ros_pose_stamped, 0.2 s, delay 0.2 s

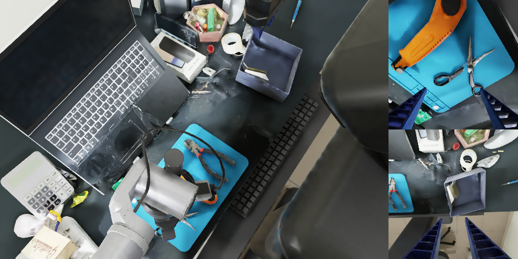R 314 -274 247, 0 0 -100, 1 -100 0, 41. L 278 168 35, 0 0 -100, -76 65 0, 95. Camera 149 219 955, 20 -27 -94, -81 -59 0
right_pose: {position: {x: 0.3136, y: -0.2741, z: 0.2474}, orientation: {x: -1.000, y: -0.003, z: -0.002, w: 0.000}}
right_gripper: {position: 0.0407}
left_pose: {position: {x: 0.2784, y: 0.1680, z: 0.0350}, orientation: {x: -0.417, y: 0.909, z: -0.002, w: 0.002}}
left_gripper: {position: 0.0948}

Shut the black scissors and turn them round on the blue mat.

right_pose: {position: {x: 0.3136, y: -0.2742, z: 0.2473}, orientation: {x: -1.000, y: -0.002, z: -0.002, w: 0.001}}
right_gripper: {position: 0.0418}
left_pose: {position: {x: 0.2772, y: 0.1678, z: 0.0238}, orientation: {x: -0.417, y: 0.909, z: -0.001, w: 0.001}}
left_gripper: {position: 0.0956}
